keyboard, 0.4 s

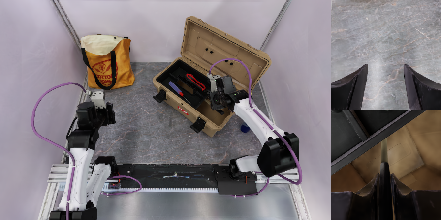R 224 807 474, -14 82 55, 95 -4 29, 18. L -295 742 399, 0 55 84, 100 0 0, 56. Camera 954, -2 87 49, 100 3 0

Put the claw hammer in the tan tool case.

R> a5 f15 w7 i4 j2 x18
